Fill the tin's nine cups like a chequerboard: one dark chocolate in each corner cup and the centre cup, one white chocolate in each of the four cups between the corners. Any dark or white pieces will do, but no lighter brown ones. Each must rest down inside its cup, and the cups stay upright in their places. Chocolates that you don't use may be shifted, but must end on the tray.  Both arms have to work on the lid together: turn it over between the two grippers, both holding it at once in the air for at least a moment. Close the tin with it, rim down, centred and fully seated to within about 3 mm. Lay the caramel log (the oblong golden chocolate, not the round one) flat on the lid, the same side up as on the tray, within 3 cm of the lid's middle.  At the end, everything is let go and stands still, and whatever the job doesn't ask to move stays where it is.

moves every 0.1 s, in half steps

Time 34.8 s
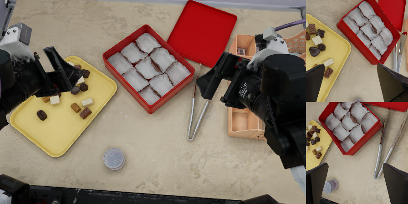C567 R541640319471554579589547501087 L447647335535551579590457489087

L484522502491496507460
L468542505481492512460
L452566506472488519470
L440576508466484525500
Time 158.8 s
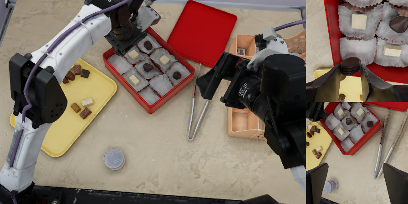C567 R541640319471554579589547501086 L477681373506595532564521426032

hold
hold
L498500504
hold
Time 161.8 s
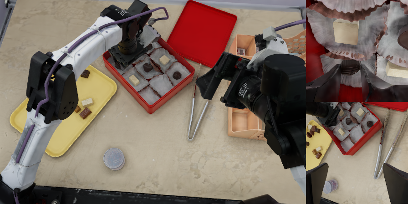C567 R541640319471554579589547501086 L475700370497598521562518424032

hold
hold
hold
hold
L500498500500500500514
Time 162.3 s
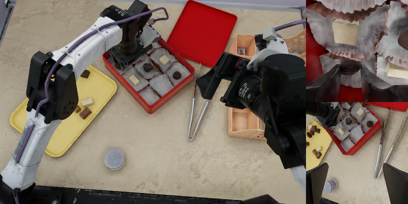C567 R541640319471554579589547501086 L475700370497598521562518424032

L500496500500500500506
L500496500500500500505
hold
hold
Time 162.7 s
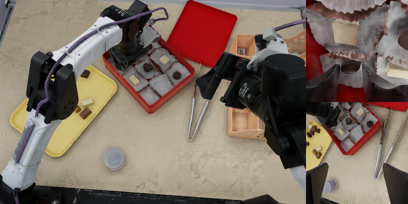C567 R541640319471554579589547501086 L475700370497598521562518424038

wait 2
L502466504506500495500
L503434506511500491500
L505394508519500486500
L507356511526500481500
L497332510532504477500
L482334502532510477500
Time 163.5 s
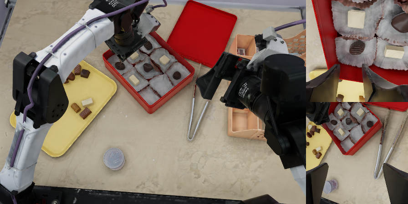C567 R541640319471554579589547501086 L476686371502596529563521425038

L454382484521518484500
L438426478513524491500
L434462480507526493500
L432486478504530496500
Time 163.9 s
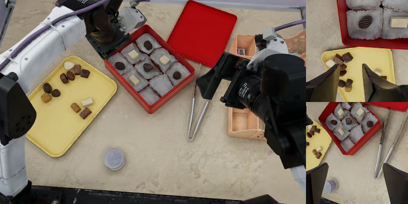C567 R541640319471554579589547501086 L466672366508594535559523423038

L437490476504534496500
L441488475506534495500
L441482475505534493500
L439480476505536493500
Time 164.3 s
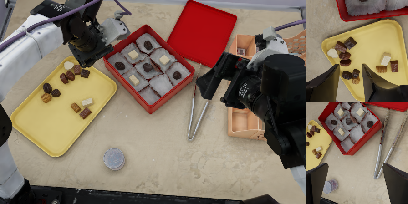C567 R541640319471554579589547501086 L452673359511595530548522415038

L441486475505536493500
L437490470504536496500
L437494468502536496500
L441494469502536496500
